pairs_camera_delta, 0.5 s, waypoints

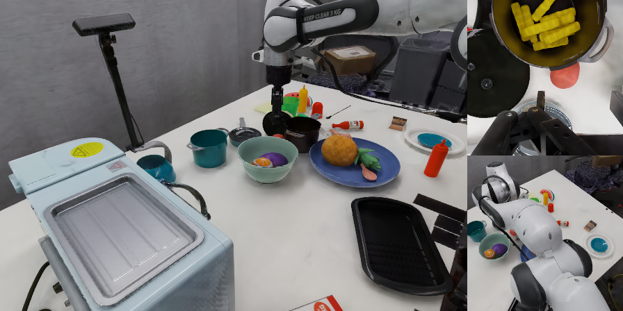R 136 -115 919, 4 89 46, -15 46 -87, 70. Camera 512, -3 -84 -54

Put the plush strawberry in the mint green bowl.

position x=+4 y=+72 z=+43 rotation rx=-0.3 ry=-0.6 rz=-0.5 grip=-1
